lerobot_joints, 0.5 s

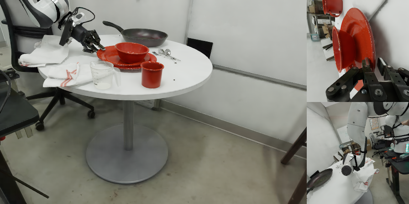R joints 40 62 -27 -99 -57 133 55, 630 -3 39, 28 -82 -49, -17 46 -87, 24. Camera -1 -801 357, 70 50 -52, 62 -78 7
{"j1.pos": 40.5, "j2.pos": 61.7, "j3.pos": -26.5, "j4.pos": -98.6, "j5.pos": -56.7, "j6.pos": 133.2, "j7.pos": 54.8, "grip.pos": 28}

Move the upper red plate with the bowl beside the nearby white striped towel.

{"j1.pos": 40.4, "j2.pos": 62.0, "j3.pos": -26.9, "j4.pos": -98.6, "j5.pos": -57.2, "j6.pos": 133.5, "j7.pos": 55.0, "grip.pos": 0}
